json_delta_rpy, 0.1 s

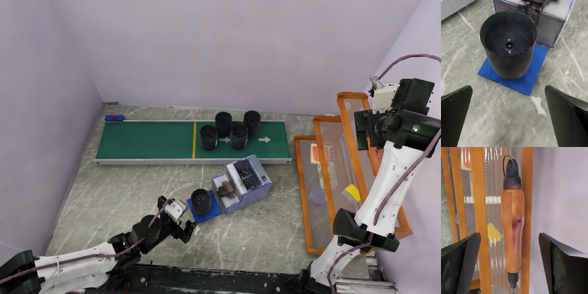R 348 -441 377, 60 -26 -76, 2 -94 33, 70. L 204 98 85, 75 -58 -32, -61 -79 0, 89. Camera -101 -22 985, 54 2 -84, 6 -100 2

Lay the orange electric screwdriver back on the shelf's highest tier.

{"right": {"grip": 0.79}}
